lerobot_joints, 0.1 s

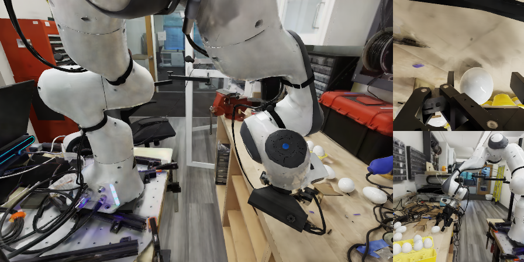R joints -65 38 54 -137 59 172 -128, 526 -30 24, 39 47 -79, -75 66 2, 72. Camera 220 -484 467, 3 90 -44, 100 -3 2
{"j1.pos": -64.6, "j2.pos": 37.8, "j3.pos": 53.8, "j4.pos": -137.4, "j5.pos": 58.9, "j6.pos": 172.3, "j7.pos": -128.0, "grip.pos": 82}

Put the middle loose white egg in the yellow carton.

{"j1.pos": -64.9, "j2.pos": 39.1, "j3.pos": 54.6, "j4.pos": -136.3, "j5.pos": 59.0, "j6.pos": 172.5, "j7.pos": -129.2, "grip.pos": 82}
